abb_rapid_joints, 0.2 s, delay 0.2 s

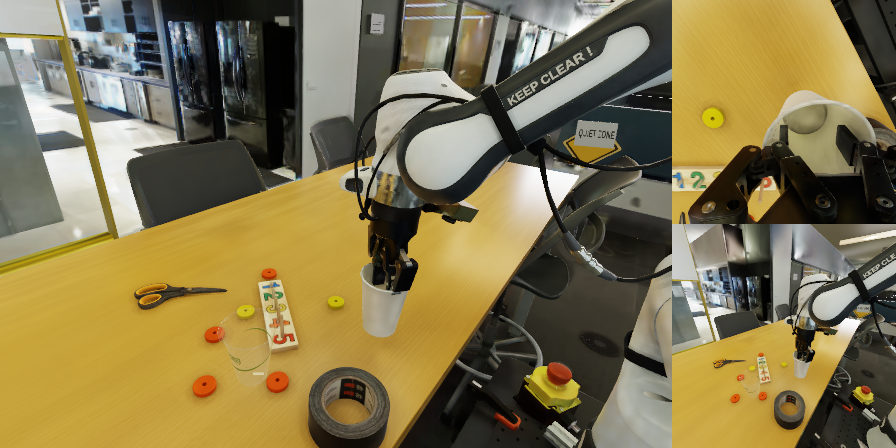R joints 9 -25 -6 -156 -4 132 -53, 377 17 149, 1 -1 -100, -85 52 -1, 52. Camera 112 459 516, 59 -68 -44, -74 -67 5
MoveAbsJ [8.9,-25.2,-6.4,-155.9,-4.3,132.3,-52.7], vmax, fine, tool0;
g_MoveTo 51.8;

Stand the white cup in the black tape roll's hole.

MoveAbsJ [18.4,-30.0,3.7,-157.1,2.4,128.4,-41.4], vmax, fine, tool0;
g_MoveTo 52.1;
